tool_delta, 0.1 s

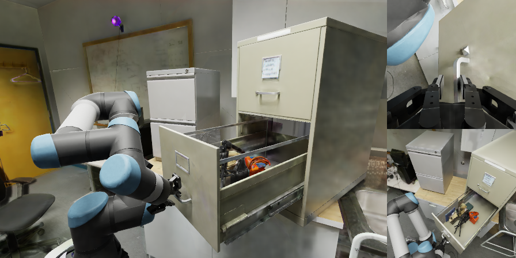R -78 359 548, 28 66 69, 63 -67 39, 26. Camera 580, -1 23 97, 100 4 0

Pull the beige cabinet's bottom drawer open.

R500500500500500500499
